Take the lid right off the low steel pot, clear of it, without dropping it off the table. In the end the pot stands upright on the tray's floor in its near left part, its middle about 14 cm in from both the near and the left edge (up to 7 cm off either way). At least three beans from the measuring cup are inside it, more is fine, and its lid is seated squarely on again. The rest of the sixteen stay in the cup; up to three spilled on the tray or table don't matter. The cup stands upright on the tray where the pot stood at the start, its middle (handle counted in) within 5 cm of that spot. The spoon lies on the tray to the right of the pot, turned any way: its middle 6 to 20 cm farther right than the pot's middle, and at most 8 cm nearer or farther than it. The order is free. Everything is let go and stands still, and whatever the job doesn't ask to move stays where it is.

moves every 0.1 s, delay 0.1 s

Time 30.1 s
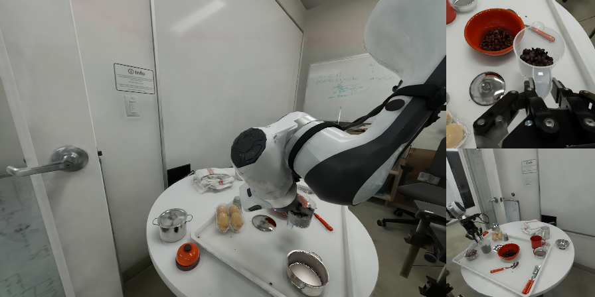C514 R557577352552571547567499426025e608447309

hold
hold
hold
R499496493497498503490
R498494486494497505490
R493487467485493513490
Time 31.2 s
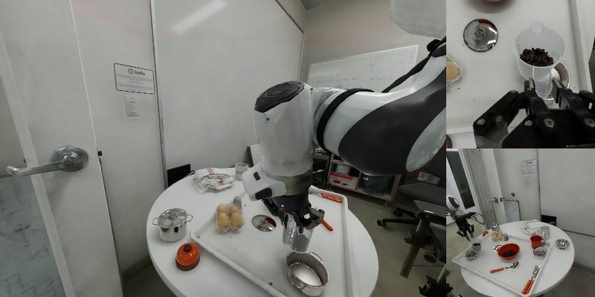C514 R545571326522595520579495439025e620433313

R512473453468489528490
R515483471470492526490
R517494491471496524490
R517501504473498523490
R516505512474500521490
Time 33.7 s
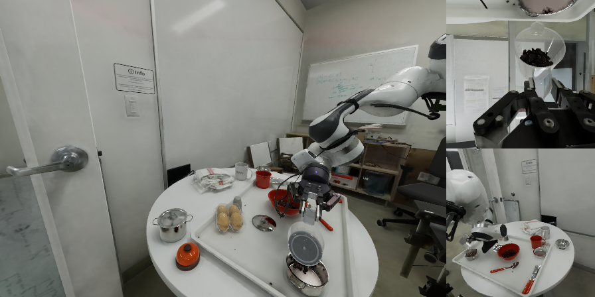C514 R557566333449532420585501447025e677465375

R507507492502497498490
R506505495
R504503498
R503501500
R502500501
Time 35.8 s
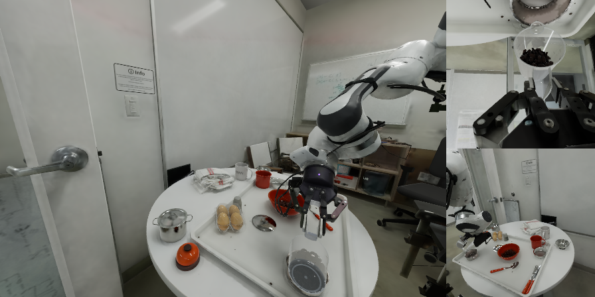C514 R551569318463567436585497448025e660446360

R492486487541498480490
R495483502537500483490
R498483512529502488490
R501489519531502484490
R501490520534502480490
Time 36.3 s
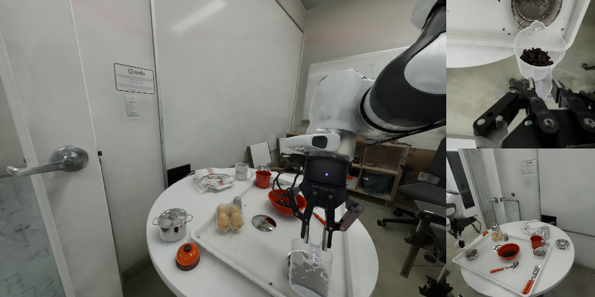C514 R547564312484595474586500450025e639423326

R499494535533503479490
R494495548531504481490
R493501571525505483490
R494509588521506484490
R494516598519506485490
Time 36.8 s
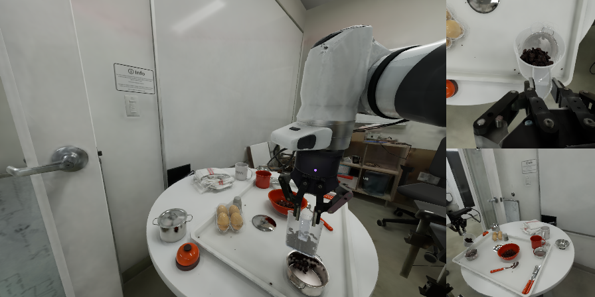C514 R548559329506599512585501447025e634421313

R493522598518506485490
R491525595517506484490
R490526592517505484490
R489525591517505484490
R489525592518505484490
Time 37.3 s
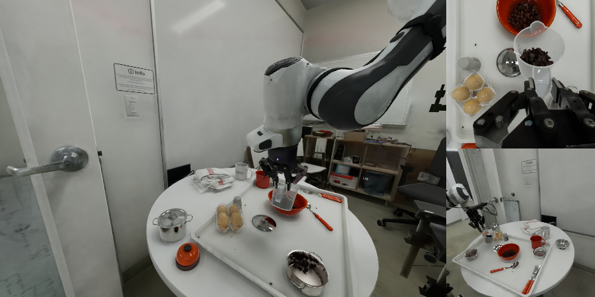C514 R548561366524592532581500441025e625430319

R489525593518505484490
R489525594519505484490
R488530594518505485490
R487535593517504485490
R485549582512503488490
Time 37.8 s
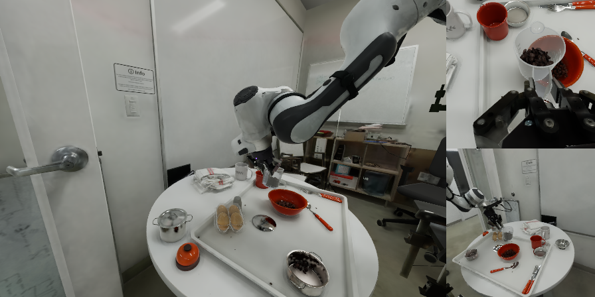C514 R547563400540578549576502435025e613448326

R484561572508501490490
R486570550503499493490
R491574533501499494490
R497564518500499495490
R500552508499499495490
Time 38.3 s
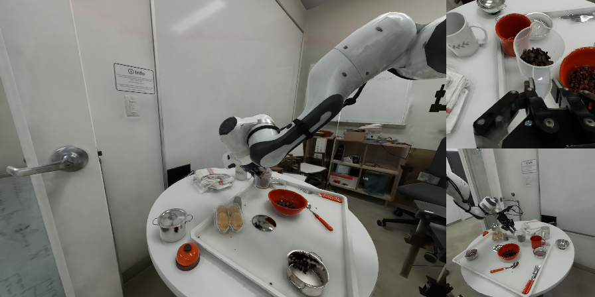C514 R543580418544572553575503434025e606472332

R503539503499499495490
R505531501499499496490
R506525501499499496490
R507521501499499496490
R507519502499499496526
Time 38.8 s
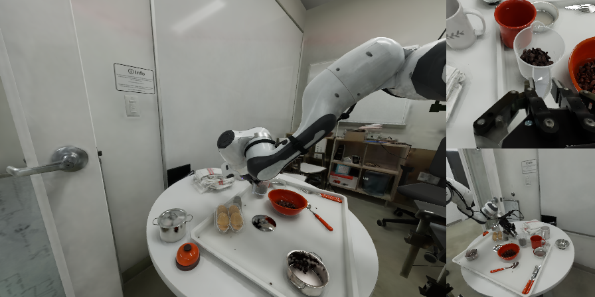C514 R542587418544572554575503434025e605480333

R507519502499499496526
R507519502499499496526
R507519501499499496518
R507518501499499496509
R505514502499499497500
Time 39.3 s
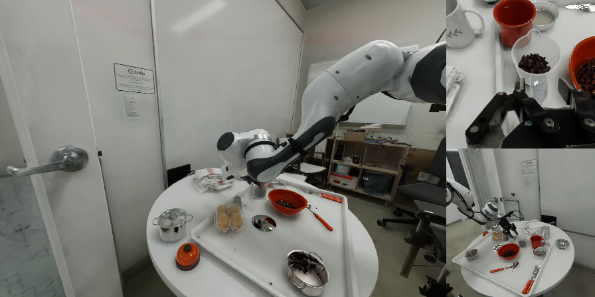C514 R543589418545571554575502434050e605482333

R503508502
R501502502
R500498501
R500497500
R500497499
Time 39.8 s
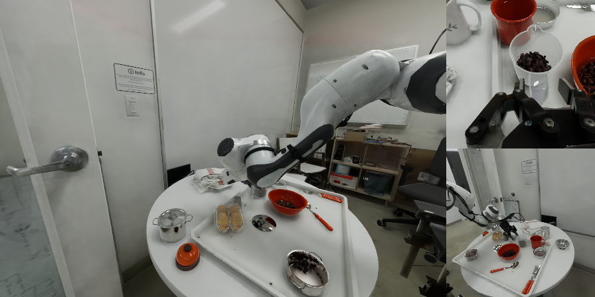C514 R544592419546571554576500435050e605485333

R501499498
R501499498
R501499498
R501499498
R501499498
R501499498
R499493495
R496487492
R491472482498500501500
R486460472496499502500
R490465456486494507500
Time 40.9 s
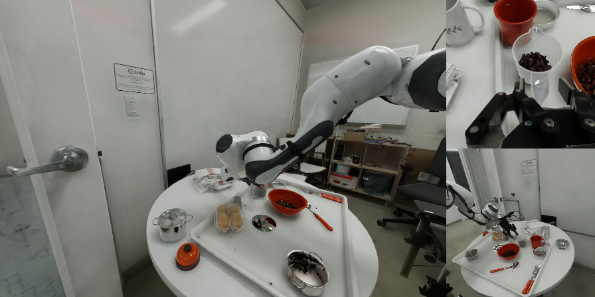C514 R541586416545572553576501435050e606480333

R497475443477490511500
R509494432467485518500
R520508427460483522500
R528518425458482524500
R531522425458482524500
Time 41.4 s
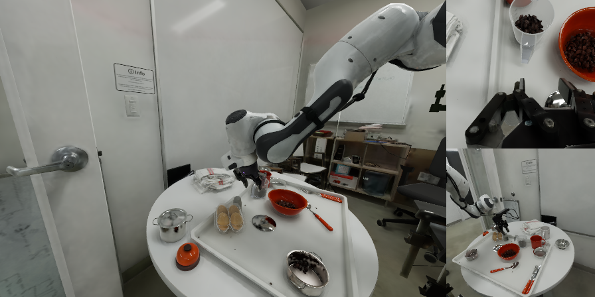C514 R537584396521593529587495451050e613460337

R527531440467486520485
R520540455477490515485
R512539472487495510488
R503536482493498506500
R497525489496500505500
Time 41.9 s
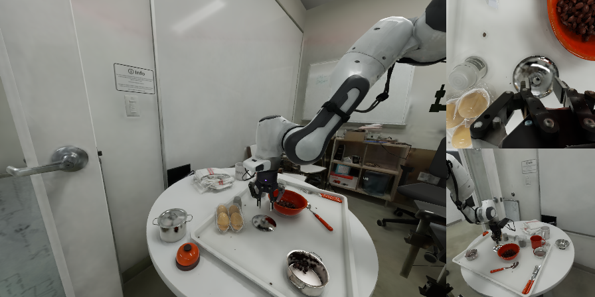C514 R545596380504600502594497465035e624453348

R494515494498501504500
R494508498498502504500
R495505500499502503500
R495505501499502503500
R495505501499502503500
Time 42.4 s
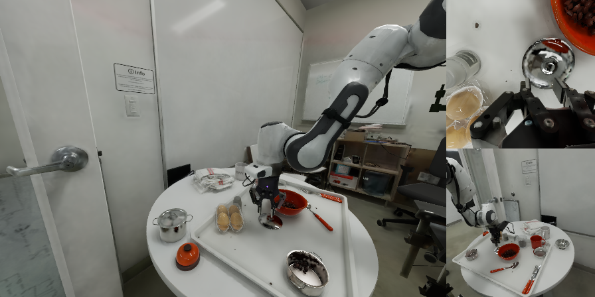C514 R544599379502600500594498466035e624455349

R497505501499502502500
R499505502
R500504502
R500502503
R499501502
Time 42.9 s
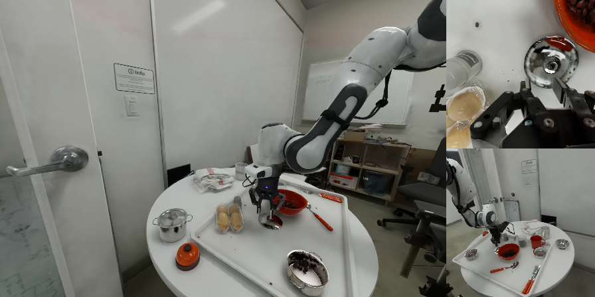C514 R544600379500600499593499464035e624456349

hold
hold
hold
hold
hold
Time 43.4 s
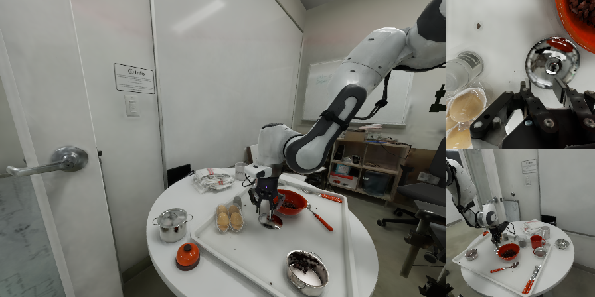C514 R543600379500600499593500464035e623456349

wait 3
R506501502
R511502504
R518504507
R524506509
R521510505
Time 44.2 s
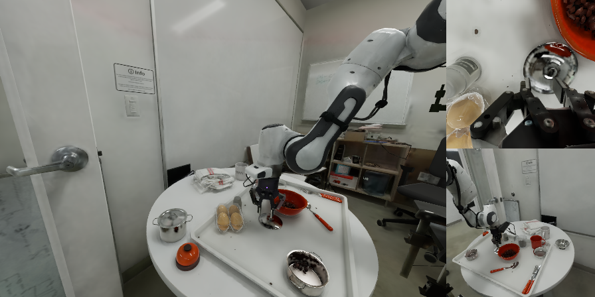C514 R546602381502600500593499464035e624457349

R515513501
R510513497
R506513495
R504508495
R503504497
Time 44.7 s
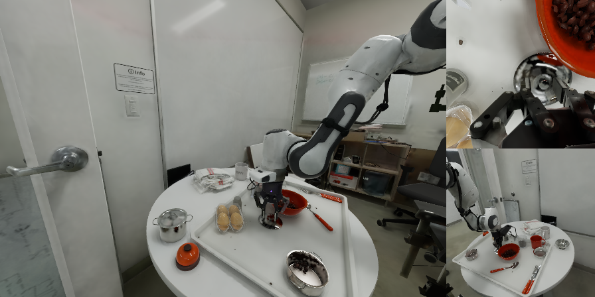C514 R550606382502600499593498463035e624458351

R503500498
R503500499
R503500499
R503500498
R503500498501499501464
R504500498500499501464
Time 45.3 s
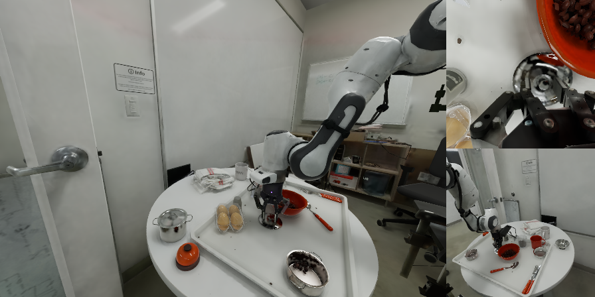C514 R550606382501600499593499464033e624459351

R503500499500500500467
R503502499500500500477
R503502498499500500484
R503502498499501499485
R503496497499501499485
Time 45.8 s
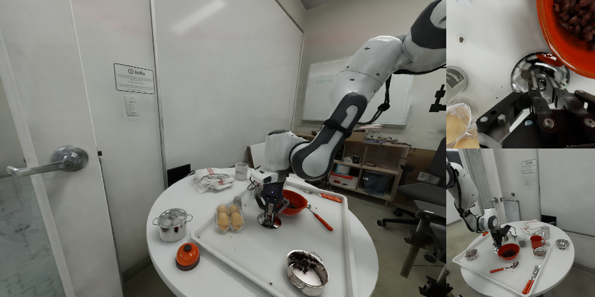C514 R550606382500600500594500465015e625457350

R503490496
R501475486
R499459476
R500445456
R503437441
R512441426
R519448418501502498490
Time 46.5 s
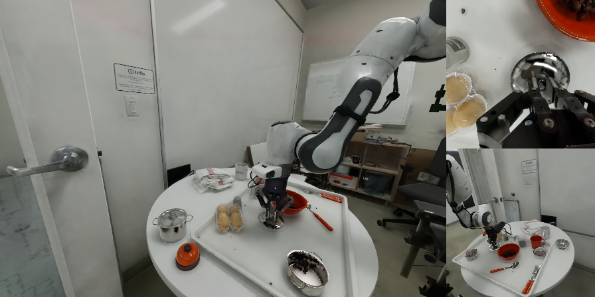C514 R548594367498600498594501466015e627447345

R522456414502502498490
R523460415502502499490
R521471421502503499490
R518479429502503499490
R514487448502503500490
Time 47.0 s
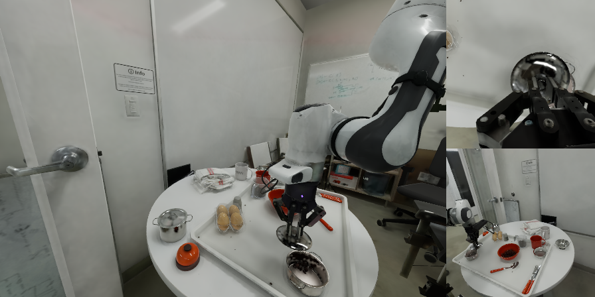C514 R554585334500600498594499466015e628434332

R509492465502502500490
R504493484502502501490
R500492497503503501490
R498491504503503501490
R496490506503502501490
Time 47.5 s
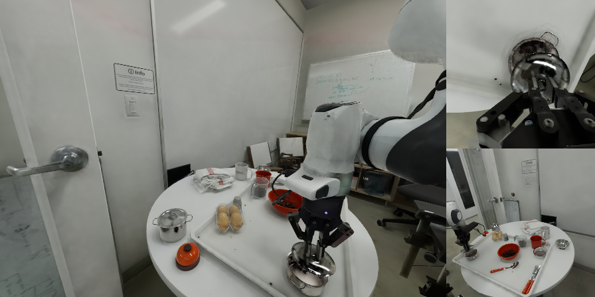C514 R557585324501600497594498466015e628431327

R496490505503502501490
R496490504503502501490
R497491503
R498494501
R500497501
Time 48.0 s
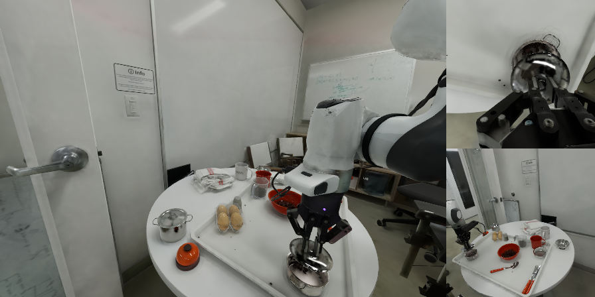C514 R556583325499600500593500464015e628430326

hold
R502501501
R502502501
hold
hold
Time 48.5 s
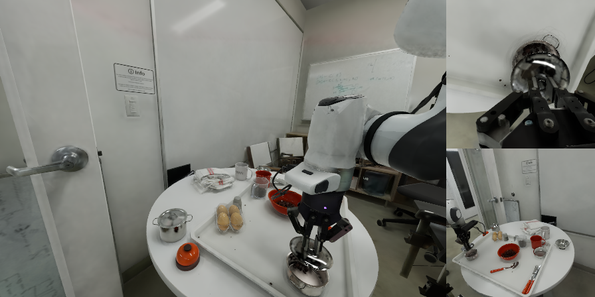C514 R556582325499600500593500464015e628429325

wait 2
R500507501
R500513502
R500524505
R498535505
R495536503
R492533501
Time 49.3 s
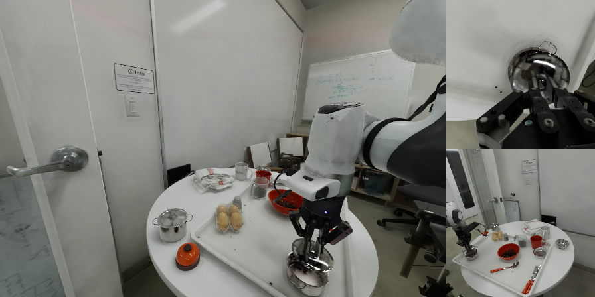C514 R559588327502600501593499464015e626432326

R491527499
R491522499
R491516499
R490511499
R490508499
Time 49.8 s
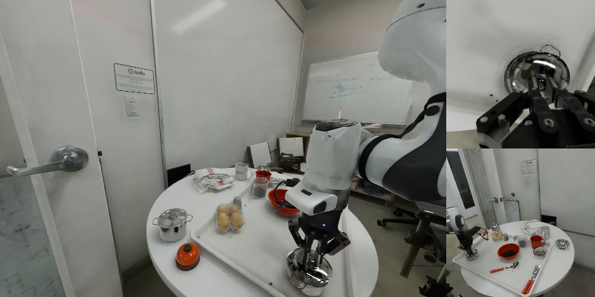C514 R560594327502600501593498464015e623436327

R490506499
R490507499
R491508499
R493508500
R495508500
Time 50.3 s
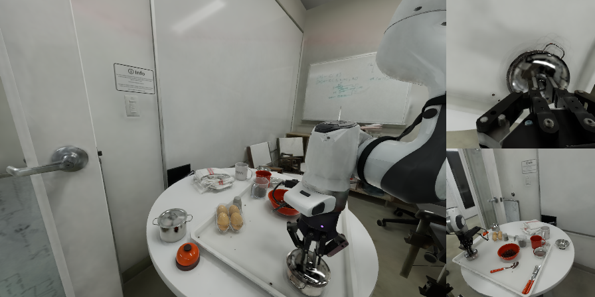C514 R558595327501600500593499464015e622437327

R496505500
R496503500
R497502500499500500529
R497502499499500500529
R498502499499500500529
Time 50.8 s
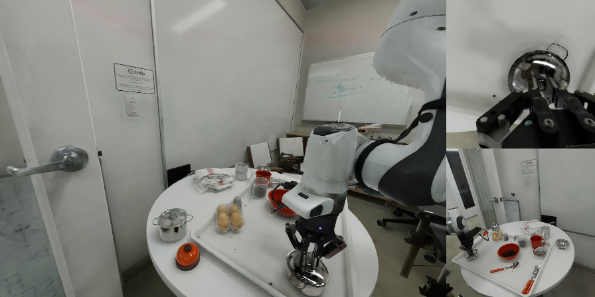C514 R557596327500600500593500464023e621438328

R499502499499500500520
R500501499499500500511
hold
hold
hold
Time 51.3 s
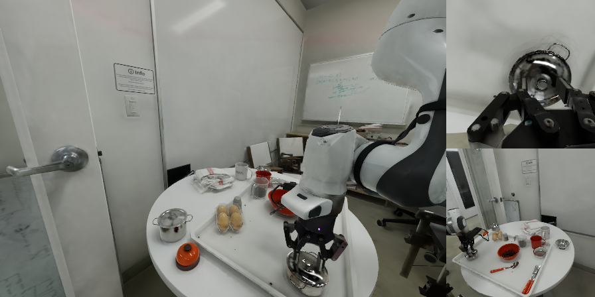C514 R557597327500600500593500464044e621439328

hold
R500491499500500500488
R500484500500500500488
R504468504500498500491
R509454509
R525457525501493498500
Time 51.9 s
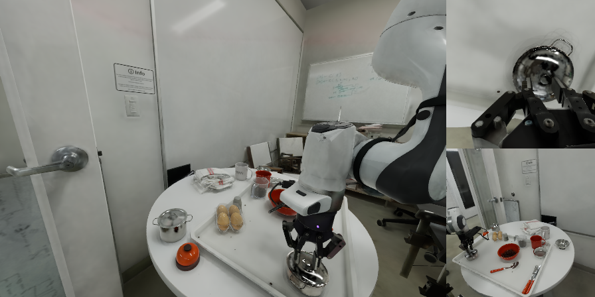C514 R554593327498600498593501464031e624437330

R542465539502489497500
R559480554502485497500
R569491563501482497500
R572497567501480497500
R570499567501478499500
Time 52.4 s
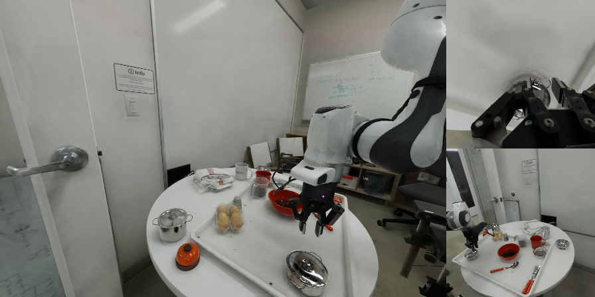C514 R570586348500600499598500480031e636430336

R567499566501477500500
R566499565501477500500
R561500561501478500500
R556501556501479500500
R541515539500483500500
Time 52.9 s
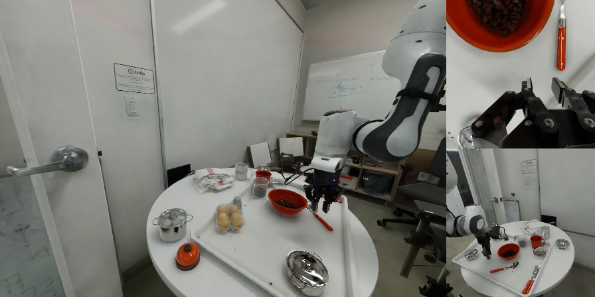C514 R594588375500600499600500505031e649431347

R528528525500487500500
R513535510500492500500
R503536503500495500500
R499526500500496500500
R497515501
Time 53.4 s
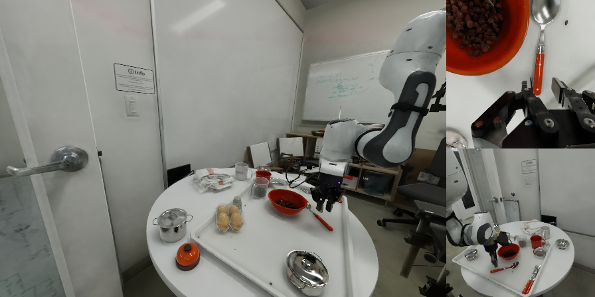C514 R602597380500600498599501514031e652435354

R498506503
R500502504
R501500504
R502500503
R502500502
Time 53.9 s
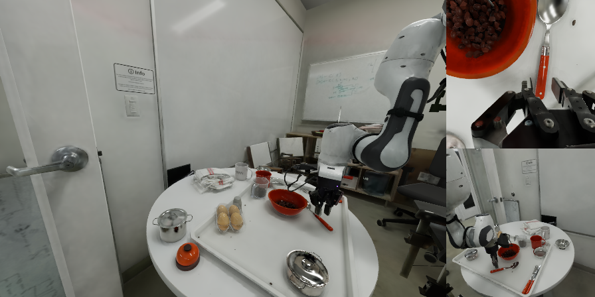C514 R601599381500600499599501516031e651438355

hold
hold
hold
hold
hold
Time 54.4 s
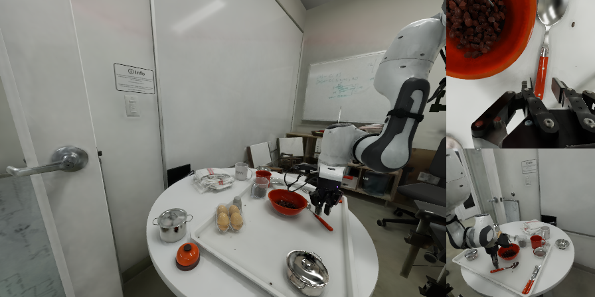C514 R601599381500600499599500516031e650438355

R502505502500504500500
R503512505500507500500
R503519504500506500500
R501525501500503500500
R500526498
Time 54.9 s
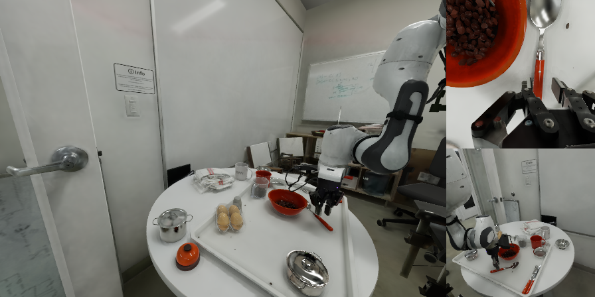C514 R603602382500600500599500511031e648440355

R499525497
R499518498
R498511499
R498506500
R498504501
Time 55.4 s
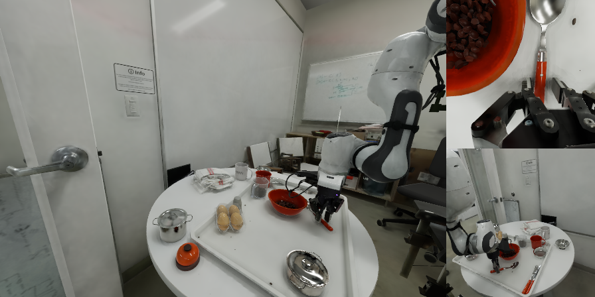C514 R603607381501600500599499511031e645444357

R499503501
R499504500
R500504500499500500468
R500503499499500500468
R500502500499500500471
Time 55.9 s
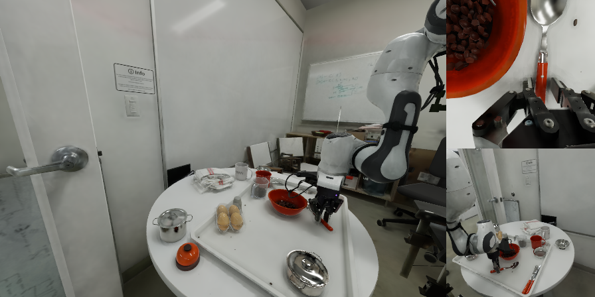C514 R603608381501600500599499511019e645444357

R500501500500500500480
R500500500500500500485
R500500500500500500485
R500496500500500500485
R500491500
R504483498
R509475496
R511464496
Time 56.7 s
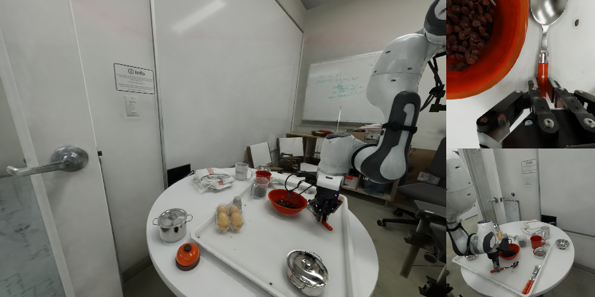C514 R602607382500600500599500510014e646443357

R513454494
R514455494
R514459493499498497490
R514470492499499497490
R513480491499499497490
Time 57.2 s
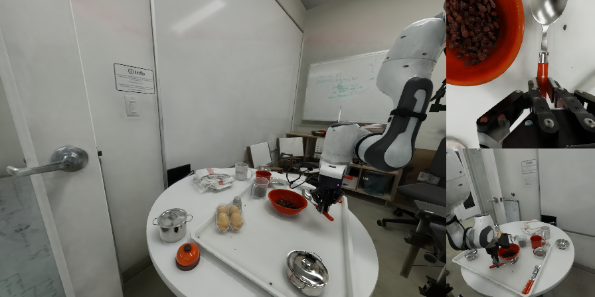C514 R603596383497600501600503509014e652437355

R512487491499499497490
R511491491499498497490
R510491492499498497490
R509491493499498497490
R508491495499499497490
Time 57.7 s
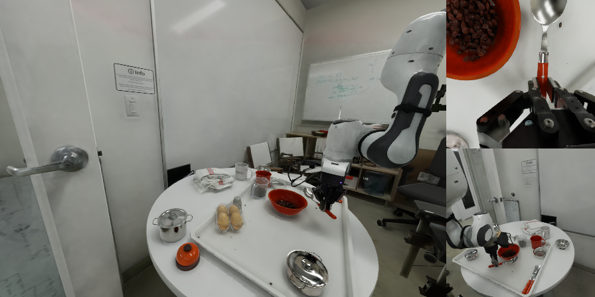C514 R604595381498600500599502510014e654434353

R505492497
R503495499
R502498500
hold
R499502500
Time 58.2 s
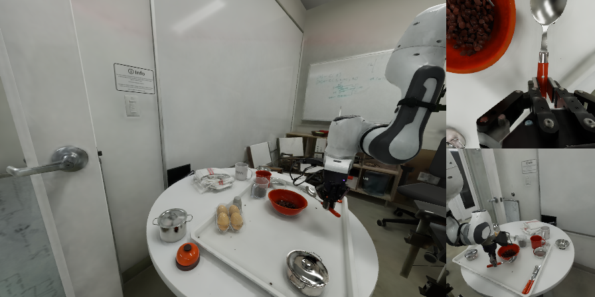C514 R606592380501600500599500511014e654432351

R498503500
R498502500
R498502500
R498503500
R498503501
R499503501
R499503501
R495499496
R492495491
R483486478
R476477466
R470480453501507499490
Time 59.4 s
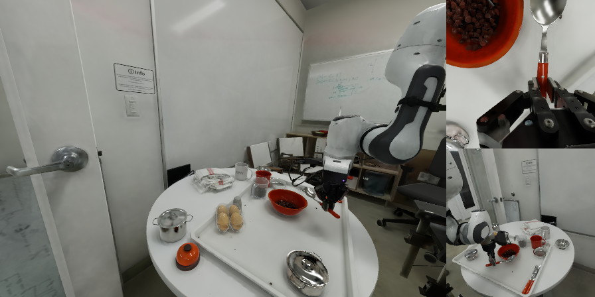C514 R601591376499600498599501512014e652431349

R467484445502512498490
R464494437502519498490
R461502433502523498490
R465514443502523499490
R468525454502521500490
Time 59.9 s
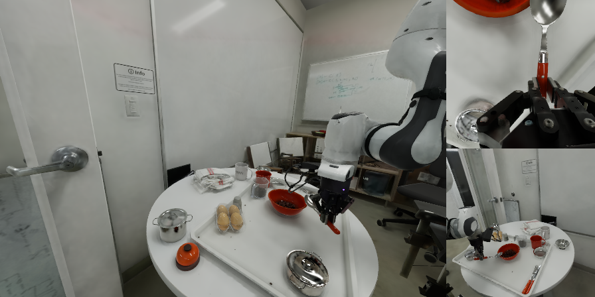C514 R586590352501600498600499493014e642431342

R476537473502515501490
R481547490501510502490
R488544501501506502490
R493537505501504502490
R496528505501502503490
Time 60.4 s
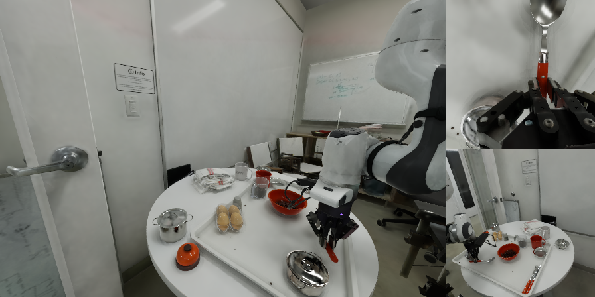C514 R582603344503600498598497481014e628438338

R496520504502501503490
R495512503502501503490
R494506502502501503490
R493502502502501503519
R494501502502501503519
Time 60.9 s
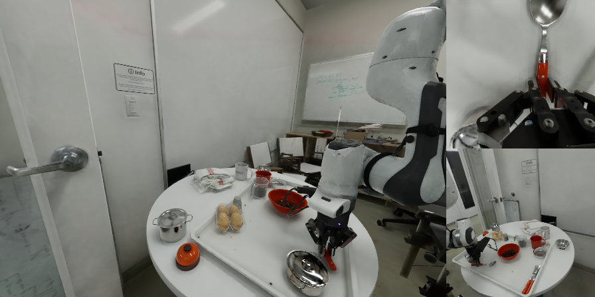C514 R582608344503600498598497480014e624443338

R495501503502500503519
R495501502501500503511
R496501502
R497501501
R498501501
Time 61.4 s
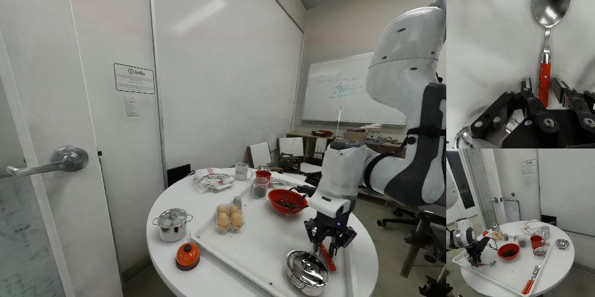C514 R581608345500600499598500480034e624443338

hold
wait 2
R500494500
R500488500
R501470499500500500540
R501452499500500499540
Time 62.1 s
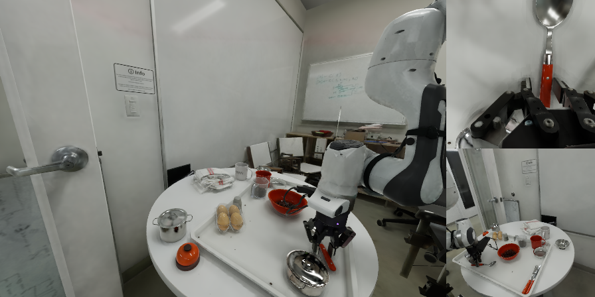C514 R580607345499600499598501480036e626441338

R504430500500500499540
R511414501501500497539
R516412501501499497530
R522417500501498496521
R525436497501497495513
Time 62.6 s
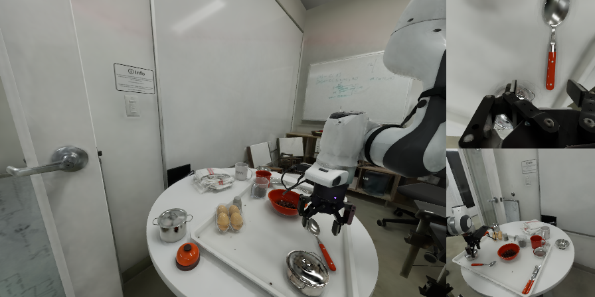C514 R574583346496600499597504477081e639428335

R526454496500497495500
R524474495500497495500
R522486495499498495500
R519493496499498496500
R517496496499498496500
